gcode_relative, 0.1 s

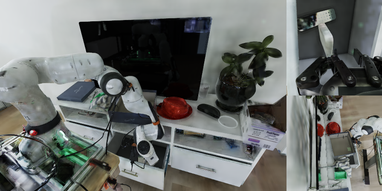R 372 -312 265, 49 19 -85, 83 21 52, 43. Camera -185 -631 1190, 72 43 -55, 48 -88 -7

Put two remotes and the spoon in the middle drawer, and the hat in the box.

G91 G1 X0.3 Y0.0 Z0.6 A0.0 B0.0 C0.0 S46.5
